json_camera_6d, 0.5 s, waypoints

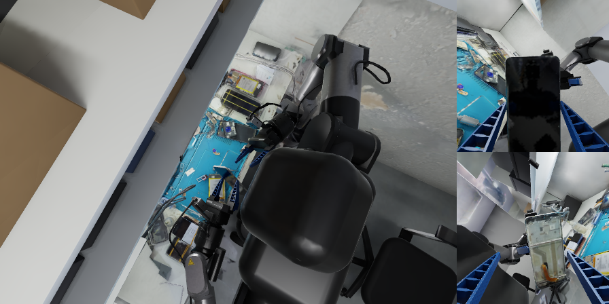R 59 37 751, -71 64 -29, -44 -8 89, 98. L 4 107 760, 32 -92 22, 64 3 -77, 76. Camera 940, 0 -16 -99
{"right": {"position": [0.059, 0.037, 0.751], "rotation": [-0.551, -0.760, -0.345, -0.445, -0.082, 0.892], "gripper": 0.098}, "left": {"position": [0.004, 0.107, 0.760], "rotation": [-0.705, -0.384, -0.597, 0.636, 0.032, -0.771], "gripper": 0.076}}

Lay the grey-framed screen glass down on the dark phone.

{"right": {"position": [0.056, 0.043, 0.750], "rotation": [-0.532, -0.776, -0.339, -0.446, -0.084, 0.891], "gripper": 0.098}, "left": {"position": [0.006, 0.095, 0.748], "rotation": [-0.787, -0.275, -0.552, 0.562, 0.047, -0.826], "gripper": 0.066}}
